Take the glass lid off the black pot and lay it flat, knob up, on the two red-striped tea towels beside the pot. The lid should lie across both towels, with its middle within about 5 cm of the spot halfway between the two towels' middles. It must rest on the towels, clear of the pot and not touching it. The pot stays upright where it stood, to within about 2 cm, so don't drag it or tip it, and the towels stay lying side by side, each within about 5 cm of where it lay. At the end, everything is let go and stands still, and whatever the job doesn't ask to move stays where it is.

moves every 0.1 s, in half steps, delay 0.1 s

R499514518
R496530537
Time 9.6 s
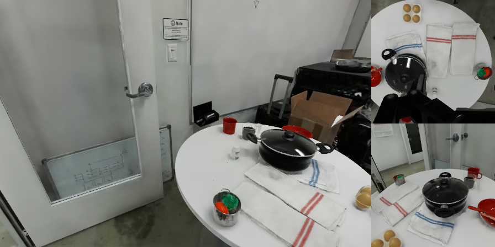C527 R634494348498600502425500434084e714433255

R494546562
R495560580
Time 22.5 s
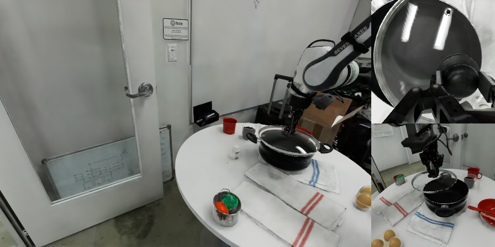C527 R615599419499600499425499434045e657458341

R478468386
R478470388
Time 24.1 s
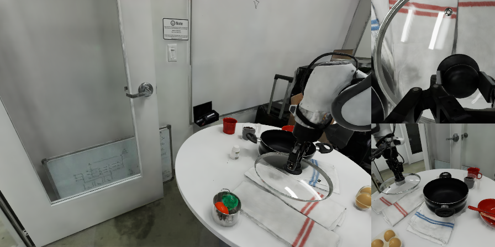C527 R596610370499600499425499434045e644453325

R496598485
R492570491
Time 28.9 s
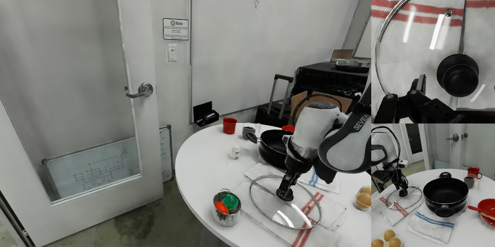C527 R595633369498600500425498434084e636471332

R505382495
R509364494
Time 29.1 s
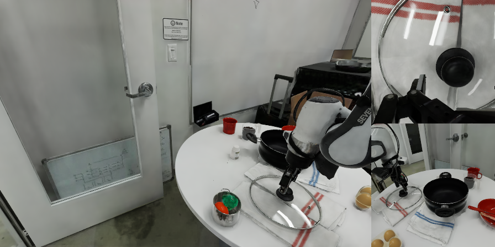C527 R594626369497600500425498434084e638466331

R511368492
R515378492
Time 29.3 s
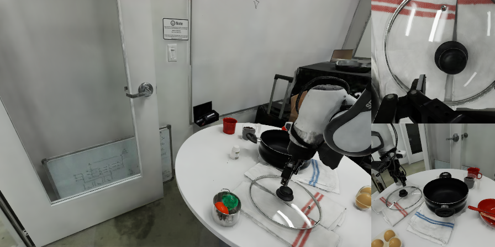C527 R594616370497600499425498434084e642458328

R517420491
R515456492
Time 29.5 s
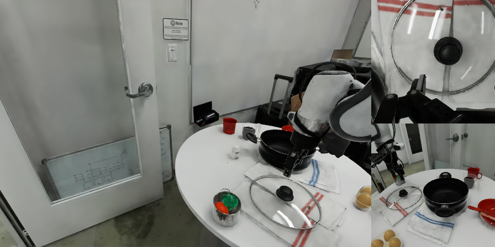C527 R594608369497600499425497434084e645453325

R513486494
R510502496
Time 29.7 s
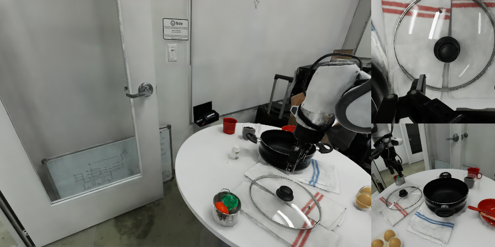C527 R595606369497600499425497434084e647450323

R508506501
R505504503
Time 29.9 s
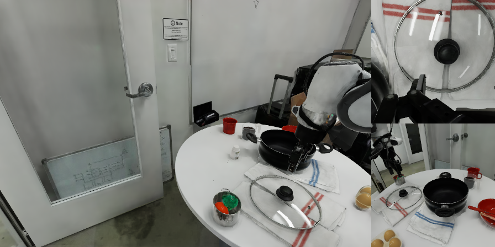C527 R595606368498600499425497434084e647450323

R501504504
R499502504
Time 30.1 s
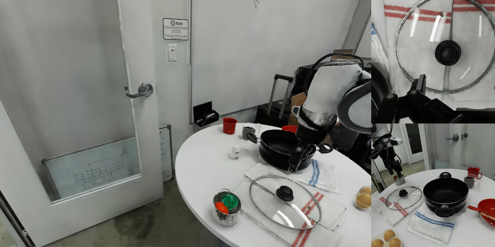C527 R596606368498600499425498434084e646450323

R497502505
R495502505
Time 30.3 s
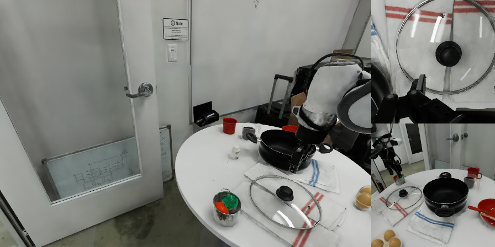C527 R596606368499600499425498434084e646450323

R495502505
R495502505
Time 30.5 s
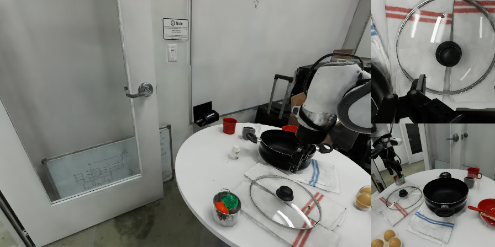C527 R596606368499600499425498434084e646450323

R496502503
R498504502
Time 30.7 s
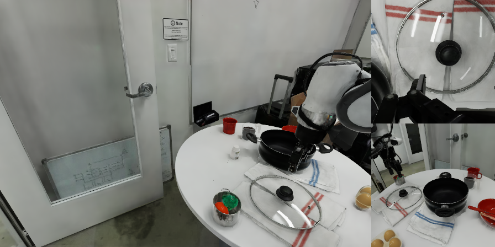C527 R596606368499600499425498434084e646450323

R500504502
R500504500
